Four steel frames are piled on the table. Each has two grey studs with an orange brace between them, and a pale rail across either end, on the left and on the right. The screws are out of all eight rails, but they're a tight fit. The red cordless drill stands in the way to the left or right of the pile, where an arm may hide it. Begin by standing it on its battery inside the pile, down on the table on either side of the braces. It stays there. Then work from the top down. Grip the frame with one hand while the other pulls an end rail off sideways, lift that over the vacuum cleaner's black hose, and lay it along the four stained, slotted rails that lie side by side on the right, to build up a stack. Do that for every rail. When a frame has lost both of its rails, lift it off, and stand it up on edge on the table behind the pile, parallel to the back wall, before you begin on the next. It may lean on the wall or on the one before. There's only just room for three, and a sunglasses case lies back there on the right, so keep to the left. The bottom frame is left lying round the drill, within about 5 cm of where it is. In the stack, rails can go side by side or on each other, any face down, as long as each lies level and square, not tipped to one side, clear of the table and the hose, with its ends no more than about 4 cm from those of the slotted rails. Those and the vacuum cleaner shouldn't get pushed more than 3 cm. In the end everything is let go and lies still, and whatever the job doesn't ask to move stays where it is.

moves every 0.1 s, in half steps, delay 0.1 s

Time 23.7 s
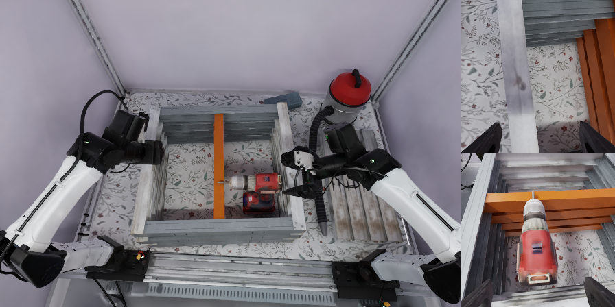C561 R536679332421560506504495600094 L438682354513587548599490491076

R486488493504492500500 L457512489492484507500
R486488493504492500500 L459510489493484506500
R486488491503492499500 L463508489493486506500
R489490490503494499500 L468508487493490506500
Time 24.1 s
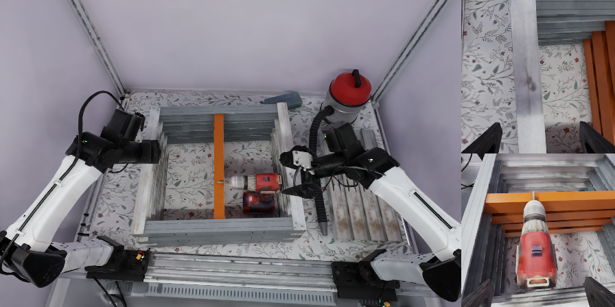C561 R535679332421560506503495600094 L435683354511587548599490496076

R492492489502494501500 L474506485493492506500
R492492489502494501500 L474506485493492506500
R494492490502494501500 L476506484493494506500
R494492490 L476506484495494506500
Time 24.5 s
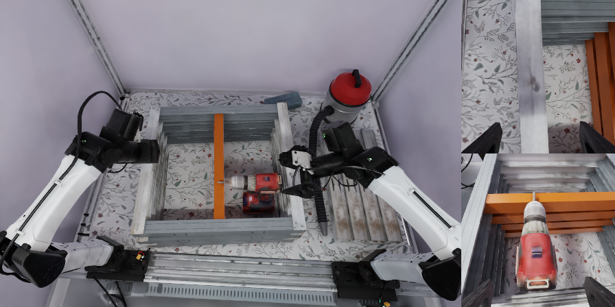C561 R534679332421561505502494600094 L434683354510588547599490498076

R494492493 L480506486495494506500
R498496495 L485502489498496504500
L490500493
L495498496
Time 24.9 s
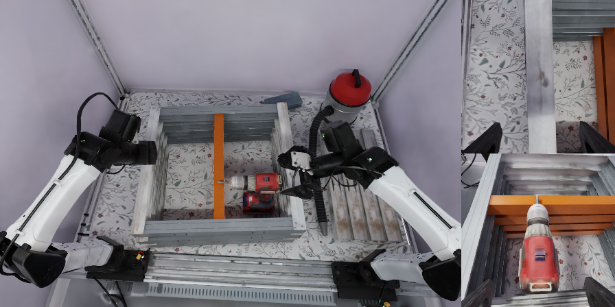C561 R533678331420560504500493600094 L431684353507589545600492500076

hold
hold
hold
hold
